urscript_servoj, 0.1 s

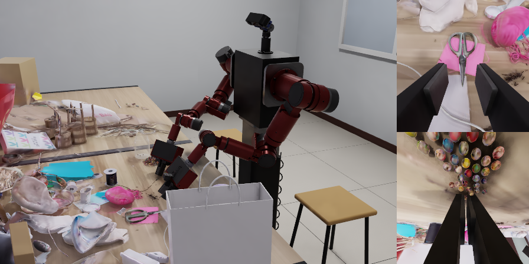R joints 145 -125 43 25 8 -55 26, 524 -14 18, 46 27 -85, -50 86 0, 3. L joints -104 -113 109 -92 31 71 -18, 586 306 85, 68 0 -73, 1 -100 0, 34. Camera 938 1681 857, -32 -88 -34, -94 34 0
servoj([2.5270, -2.1785, 0.7568, 0.4419, 0.1458, -0.9669, 0.4458]) # right
rq_move(246) # right
servoj([-1.8140, -1.9696, 1.8984, -1.5994, 0.5343, 1.2330, -0.3094]) # left
rq_move(144) # left

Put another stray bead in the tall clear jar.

servoj([2.4462, -2.1241, 0.7418, 0.6169, 0.0726, -0.9930, 0.4732]) # right
rq_move(255) # right
rq_move(143) # left
